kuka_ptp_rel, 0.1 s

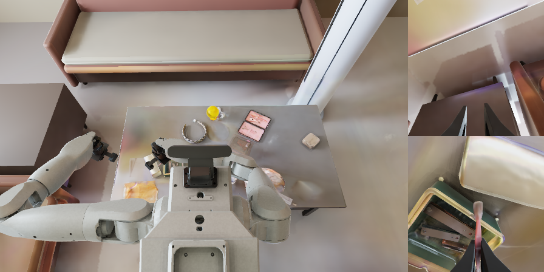R joints -44 -4 75 87 51 -30 92, 424 227 88, 5 5 -100, 71 70 8, 6. L joints 46 91 -71 -107 -18 -1 64, 422 558 152, 7 15 -99, -92 38 0, 18. Camera -168 -16 1382, 50 1 -86, 0 -100 -1

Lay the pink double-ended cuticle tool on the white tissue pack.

R: PTP_REL {A1 -2.66, A2 2.12, A3 2.75, A4 -2.44, A5 -4.10, A6 2.67, A7 -0.36}
R: GRIP(0.0)
L: GRIP(17.5)
